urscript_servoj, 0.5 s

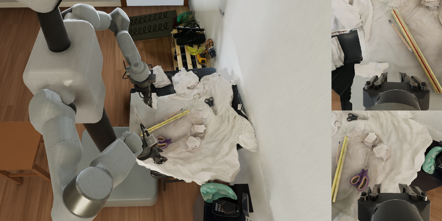R joints 61 29 -138 133 104 -5 31, 346 -204 155, 41 22 -88, 47 -88 0, 47. L joints 35 -40 38 -123 -117 23 -82, 276 137 76, 19 -1 -98, 1 -100 1, 32. Camera 347 -623 1239, 1 52 -85, 100 -1 0
servoj([1.0568, 0.5089, -2.4157, 2.3249, 1.8082, -0.0793, 0.5444]) # right
rq_move(122) # right
servoj([0.6178, -0.6995, 0.6713, -2.1447, -2.0480, 0.3950, -1.4263]) # left
rq_move(164) # left

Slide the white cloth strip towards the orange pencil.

rq_move(121) # right
servoj([0.5775, -0.6507, 0.7832, -2.0666, -1.9785, 0.4171, -1.2730]) # left
rq_move(158) # left
